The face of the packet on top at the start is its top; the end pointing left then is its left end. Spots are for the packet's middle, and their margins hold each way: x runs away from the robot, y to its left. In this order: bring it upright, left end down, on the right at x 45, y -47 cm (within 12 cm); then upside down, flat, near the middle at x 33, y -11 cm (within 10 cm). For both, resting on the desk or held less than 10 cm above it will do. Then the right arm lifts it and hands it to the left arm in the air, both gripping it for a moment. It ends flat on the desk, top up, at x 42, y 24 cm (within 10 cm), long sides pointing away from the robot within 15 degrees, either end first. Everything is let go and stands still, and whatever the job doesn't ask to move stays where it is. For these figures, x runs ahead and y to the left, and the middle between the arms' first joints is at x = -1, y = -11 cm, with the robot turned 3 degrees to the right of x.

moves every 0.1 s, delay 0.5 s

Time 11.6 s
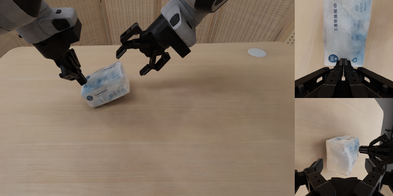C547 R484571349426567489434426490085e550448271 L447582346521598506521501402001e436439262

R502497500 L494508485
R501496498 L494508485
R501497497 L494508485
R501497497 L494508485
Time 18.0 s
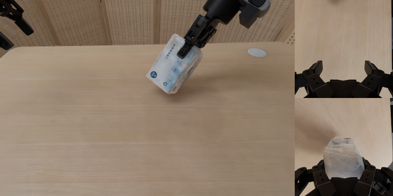C547 R528563349449584480452453425063e559442261 L426542339539592490505487401085e429433241

R561507480516468476490 L558487487493504497500
R537505481511477483490 L557489489494502498500
R518500483507487491490 L556490489494502499500
R506494485504494496490 L538492490495500500500
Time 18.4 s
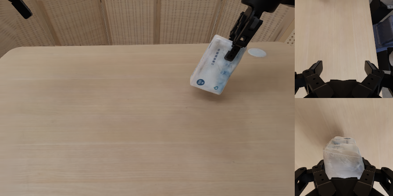C547 R556562347475596487471480406062e561438253 L433531336545587478492480402085e430433240

R504490488503497498490 L521494491495499501500
R504489489503499498490 L506495492496498502500
R503489488503499498490 L499495493496497502500
R503490489503500499490 L498495494497497502500
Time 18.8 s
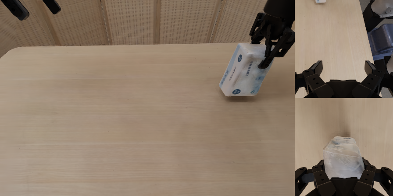C547 R573566345498600496497496400062e562437249 L451529335548583472484477404085e431433241

R502491490 L498495494497497502500
R501494494 L498495494497498502500
R499497498 L498496494
R498500501 L498497495
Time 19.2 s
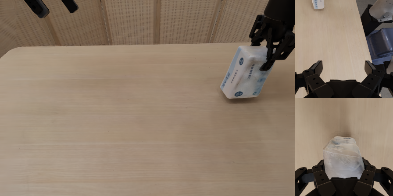C547 R574566344500600497501497400062e562436248 L459528334548583470482476405085e432433241

R498502503 L497498496
R499503504 L497499497
R500503504 L497501498
R501503504 L498502498
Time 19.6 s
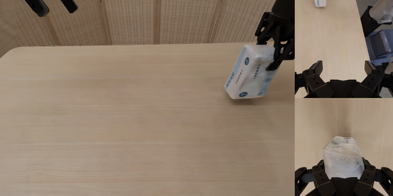C547 R575563341501600500500500400062e561435243 L459528333548582469485473405085e432433241

R501503503 L499503498
R500503504 L500502498
R500503504 L500502499
R500503504 L501502499
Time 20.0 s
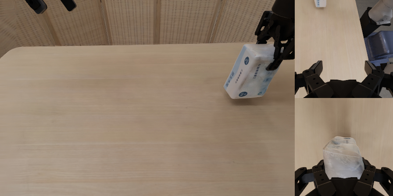C547 R574563340501600500501500400062e561435242 L459527333548582469485473405085e432433240

R500502504 L501502499
R500501503 L501502499
R500500502 L501502499
hold
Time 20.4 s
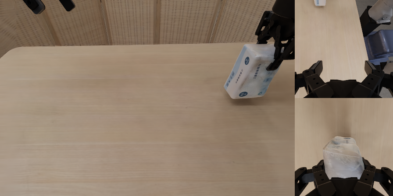C547 R574563340501600500501500400062e561435243 L458527333547583469485473405085e432433240

hold
hold
hold
hold
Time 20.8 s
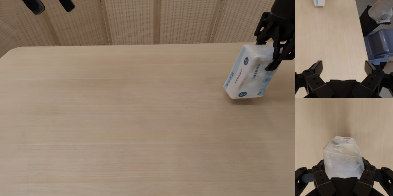C547 R575564341501600500501500400062e561435244 L458527332547583469485472405085e432433240

R493499497501496504490
R487498495503492508490
R475497490506484516490
R467496486510478521490
R462495481513475524490
R461493477515474524490
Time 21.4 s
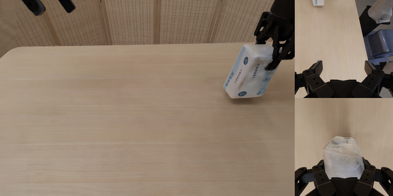C547 R575564342500600500501500400062e561435244 L458527332547582468485472405085e432433240

R459491475516474524490
R457491474516474525490
R455491474517475526490
R455493475518475526490
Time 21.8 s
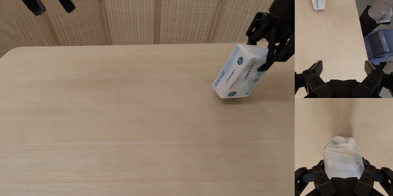C547 R566564341480598504519508402062e561435243 L458527332547583469485472405085e432433240

R455496476519476526490
R455498477520477526490
R455503478520478526490
R455508480520478527490
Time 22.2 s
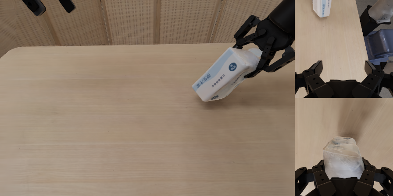C547 R556564337456590509537527411062e561435242 L458527332547583469485473405085e432433240

R455513481521479527490
R455516482522480527490
R456518484522482528490
R456518486523483529490
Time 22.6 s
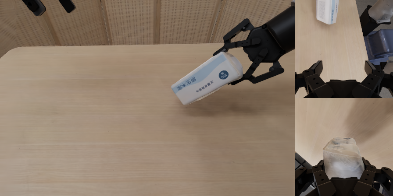C547 R542562330432572511546554429063e562435243 L458527332547583469485472405085e432433240

R457520489524485529490
R456521490524486530490
R455523490525487531490
R455524490525488531490
